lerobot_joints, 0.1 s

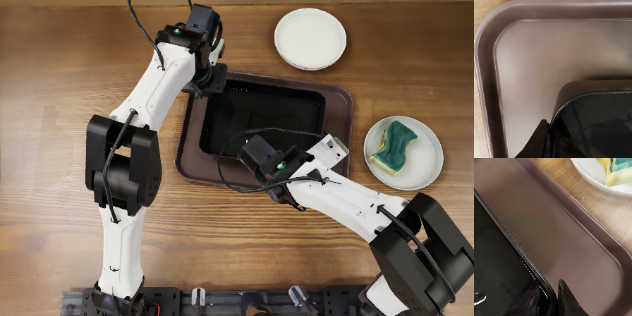R joints 42 99 56 -46 42 94, 287 -141 79, 46 -49 -74, -78 -62 -7, 13. L joints -18 132 112 -59 4 -7, 469 86 80, 18 -15 -97, -20 -97 11, 5. Camera 29 29 904, 31 0 -95, -1 -100 0
{"right_j1.pos": 41.8, "right_j2.pos": 98.6, "right_j3.pos": 55.7, "right_j4.pos": -45.9, "right_j5.pos": 42.0, "right_j6.pos": 94.5, "right_grip.pos": 14, "left_j1.pos": -18.2, "left_j2.pos": 131.6, "left_j3.pos": 112.1, "left_j4.pos": -58.7, "left_j5.pos": 4.4, "left_j6.pos": -6.5, "left_grip.pos": 5}

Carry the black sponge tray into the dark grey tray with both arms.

{"right_j1.pos": 41.6, "right_j2.pos": 99.2, "right_j3.pos": 56.1, "right_j4.pos": -46.5, "right_j5.pos": 43.6, "right_j6.pos": 94.8, "right_grip.pos": 0, "left_j1.pos": -18.1, "left_j2.pos": 131.8, "left_j3.pos": 113.2, "left_j4.pos": -60.4, "left_j5.pos": 4.5, "left_j6.pos": -7.4, "left_grip.pos": 0}
